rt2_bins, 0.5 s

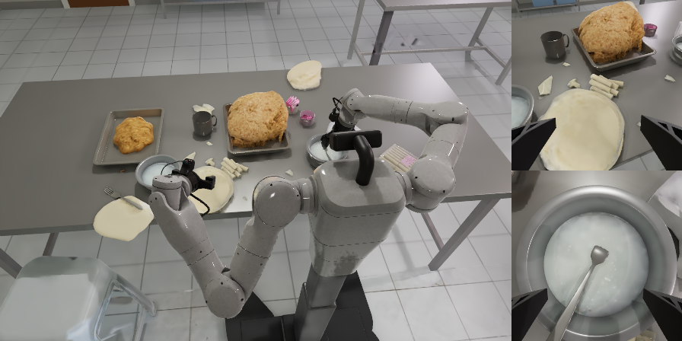R 489 -137 102, 19 14 -97, 43 -90 -5, 90. L 257 423 237, 76 -30 -58, -36 -93 1, 90. Camera -529 318 1125, 66 -7 -75, -11 -99 0

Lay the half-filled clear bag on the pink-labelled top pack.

0 115 111 128 133 121 175 0 128 128 128 128 128 128 0
